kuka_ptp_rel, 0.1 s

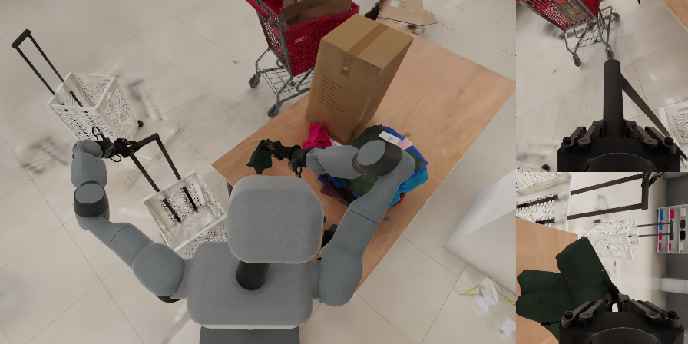R joints 62 63 -135 96 23 14 24, 631 -43 269, 55 69 -46, 29 36 89, 10. L joints -22 -36 79 -27 -53 -20 49, 688 574 185, 67 -33 -66, -71 -55 -44, 30. Camera -152 -5 1287, 53 -1 -85, 1 -100 2

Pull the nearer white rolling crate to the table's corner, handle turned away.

R: GRIP(0.0)
L: GRIP(0.0)
